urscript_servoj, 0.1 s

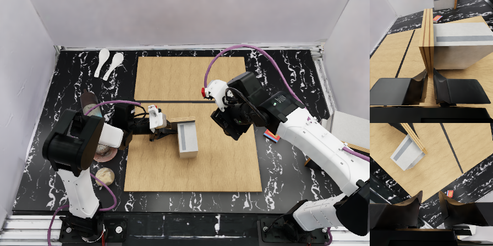R joints 39 79 74 -52 -2 -19, 265 -107 198, 42 37 -83, 81 -56 17, 45. L joints -15 108 39 40 64 40, 331 67 53, 14 -97 -21, -97 -9 -22, 13. Camera -185 28 953, 51 0 -86, 0 -100 0
servoj([0.6890, 1.3732, 1.2881, -0.9057, -0.0374, -0.3339]) # right
rq_move(128) # right
servoj([-0.2703, 1.8803, 0.6822, 0.6895, 1.1151, 0.6937]) # left
rq_move(218) # left

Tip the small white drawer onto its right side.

servoj([0.6055, 1.2643, 1.2158, -0.8418, 0.0085, -0.1582]) # right
rq_move(129) # right
servoj([-0.3164, 1.9717, 0.8013, 0.7223, 1.0695, 0.6092]) # left
rq_move(231) # left
